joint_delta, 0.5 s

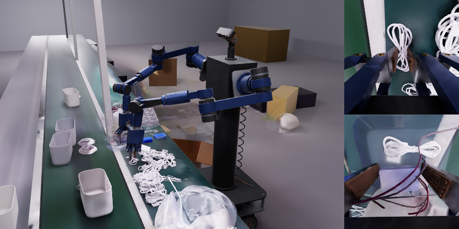R joints -5 87 -24 106 67 -75, 594 -106 17, 10 13 -99, 95 29 14, 73. L joints 4 87 -26 80 -66 -130, 606 123 19, 16 -6 -99, -99 -8 -15, 16. Camera 938 1677 851, -32 -88 -34, -94 34 0

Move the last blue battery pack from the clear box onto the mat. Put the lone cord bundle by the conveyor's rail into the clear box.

R566413309476528657495 L491491488499493495493
